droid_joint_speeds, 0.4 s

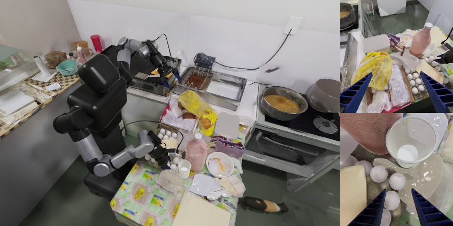R joints -39 -20 28 -104 -22 89 -66, 461 -66 63, 50 19 -84, 37 -93 0, 55. L joints 68 79 102 -139 109 50 73, 345 312 408, 78 -24 -58, -28 -96 2, 103. Camera 661 -565 1108, -26 64 -72, 93 38 0

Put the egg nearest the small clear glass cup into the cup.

[-0.05, -0.05, 0.10, 0.14, -0.04, -0.15, 0.06, 0.48, 0.00, 0.00, 0.00, 0.00, 0.00, 0.00, 0.00, 0.00]
